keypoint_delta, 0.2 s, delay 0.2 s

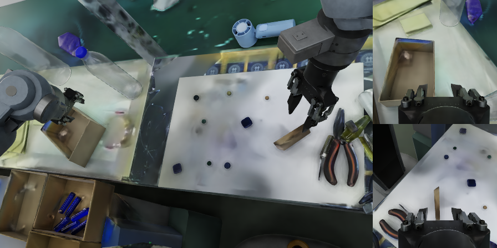R -70 635 255, -42 88 -20, -42 1 91, 47. L -640 593 380, -43 84 33, 59 -2 81, 48. Camera 718, -42 82 38, 89 45 0

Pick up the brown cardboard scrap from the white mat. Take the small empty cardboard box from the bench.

R500499500502501497498500505 L498502496495502492501500498
